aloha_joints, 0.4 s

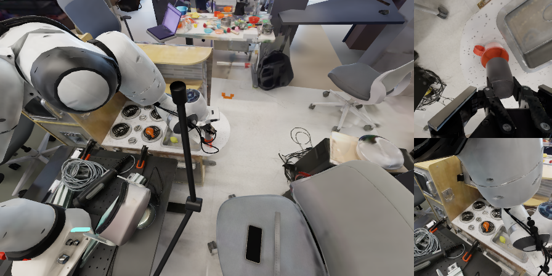R joints -33 51 -1 -107 8 176 -8, 553 -392 111, 24 -15 -96, 55 84 0, 33. Camera 23 -467 834, 56 9 -82, 16 -99 1
[-0.583, 0.894, -0.021, -1.867, 0.145, 3.071, -0.147, 0.38]

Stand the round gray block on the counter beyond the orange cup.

[-0.507, 1.026, -0.061, -1.615, 0.143, 2.941, -0.078, 0.00]
